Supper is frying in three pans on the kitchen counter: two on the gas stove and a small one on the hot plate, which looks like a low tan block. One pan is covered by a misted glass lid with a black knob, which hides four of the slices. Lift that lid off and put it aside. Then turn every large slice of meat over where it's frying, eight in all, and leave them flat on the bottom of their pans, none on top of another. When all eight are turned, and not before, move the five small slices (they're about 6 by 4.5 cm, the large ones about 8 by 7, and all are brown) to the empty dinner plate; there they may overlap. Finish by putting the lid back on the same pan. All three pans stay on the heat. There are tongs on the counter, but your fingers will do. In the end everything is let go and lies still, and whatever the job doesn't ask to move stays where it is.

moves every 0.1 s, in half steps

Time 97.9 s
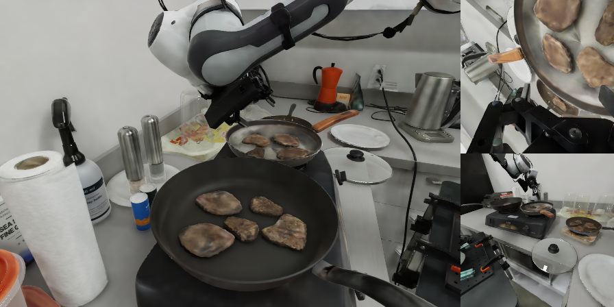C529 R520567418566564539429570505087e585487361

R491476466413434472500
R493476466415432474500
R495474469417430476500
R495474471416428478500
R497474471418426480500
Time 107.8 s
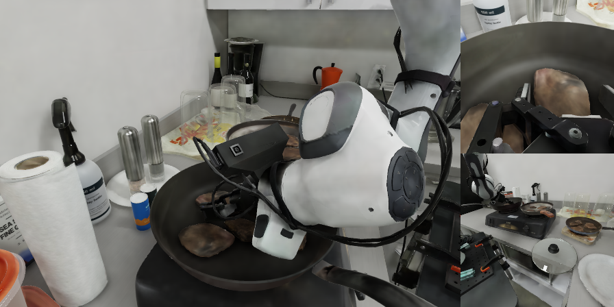C529 R492588356444554563575500566087e599467358

R492506499500502500460
R496504499500500500460
R498500502500500500460
R502500500498500498460
R504504499498500498460
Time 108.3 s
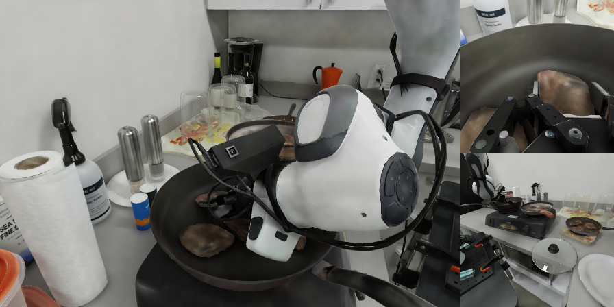C529 R490588356444553564575500566065e598469358

R506504499498500498460
R506492499498500498460
R506480499498500498460
R506444499
R506406499
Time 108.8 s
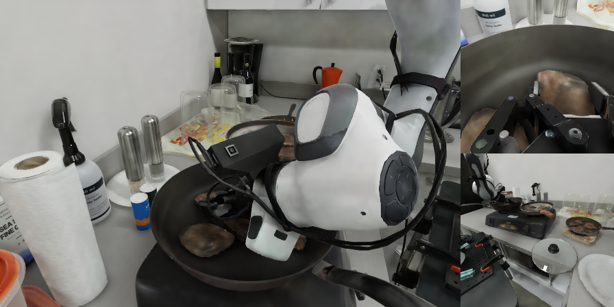C529 R490586356444553564576501565064e599468358

R506386499e570426455
R510378502e578420446
R514406502
R520438501
R524468502
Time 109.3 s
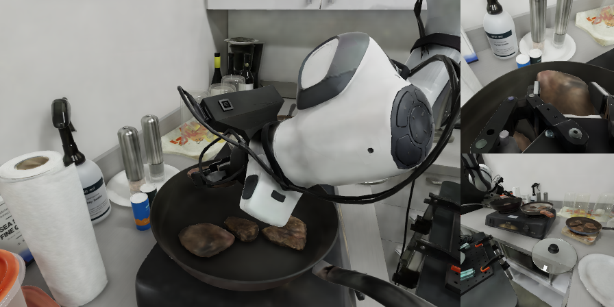C529 R488571355444553563576502565064e606460353

R526486500501498494490
R524490500501498494490
R524490502
R520486503
R514486502
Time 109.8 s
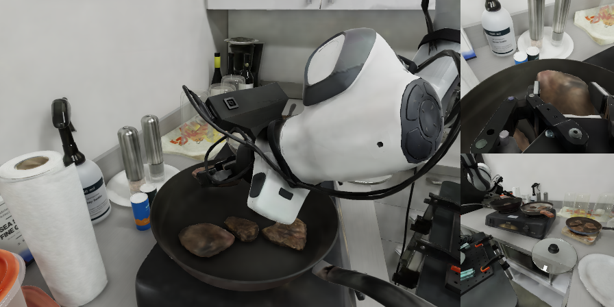C529 R490571356444554563575500566064e607459352

R508490501
R504494499
hold
R498504498
R496506499
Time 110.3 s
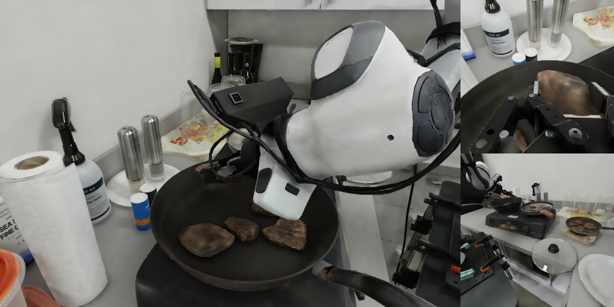C529 R492569356444554563575500566064e609457350

R496504499
R496504499
R496504499
R496504499
R496504499
R496504499
R496504499497506506490
R496502501494512513490
R495498503487524528490
R495492505485534544490
R495488505480546560490
R493484505478554571490
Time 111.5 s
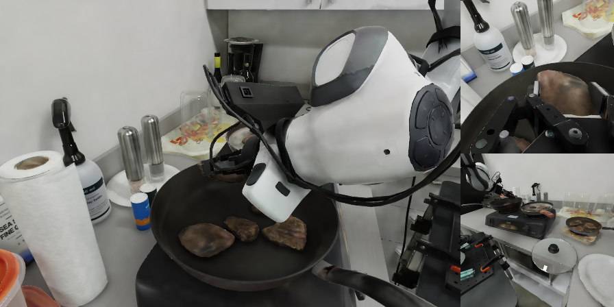C529 R493569357447550568584521550064e608458351

R491484503475558579490
R489482502474560583490
R487482504474562587490
R489482506474562587490
R491486507472564585490
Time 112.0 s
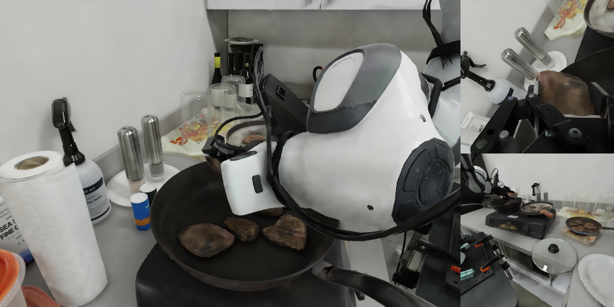C529 R493566358454538580573567511064e602462350

R493488507472566585490
R495490505470566584490
R495492503472566585490e454538482
R497498504472566583490e454538482
R497498506472568583490
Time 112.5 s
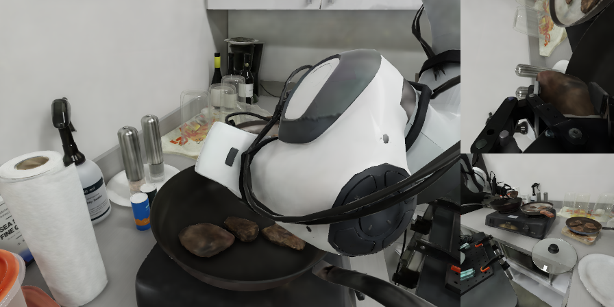C529 R494565360470536588528592473064e596467349

R497502508472568583490
R496504510472568583490
R496510510474570583490
R498514510474570581490
R499522506474570581490
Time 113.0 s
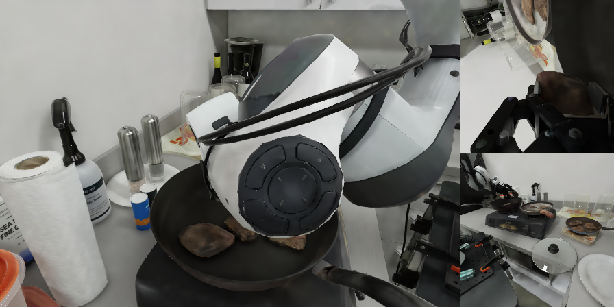C529 R494567361487544589467583455064e592472350

R499528504474570581490
R501532504475568579490
R501536504475568577490e486520502
R501542506479558565490e487516504
R499546506480550558490
